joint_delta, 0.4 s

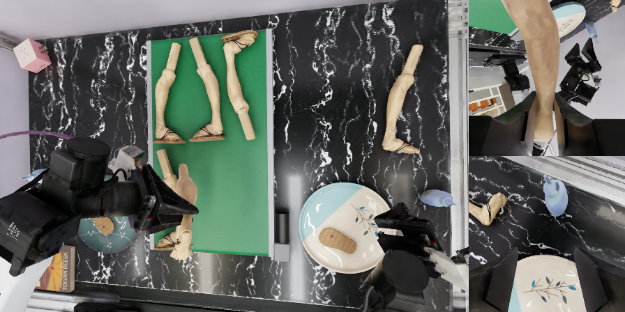R joints -8 75 34 -3 34 44, 313 -422 93, 52 -63 -57, -84 -49 -23, 66. L joints -27 123 123 -75 38 -80, 349 -10 224, -8 -63 -77, 76 -54 36, 21. Camera 453 -198 705, -1 20 -98, -1 -98 -20

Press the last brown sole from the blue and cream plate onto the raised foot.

R527523629139448787499 L500500500500500500479
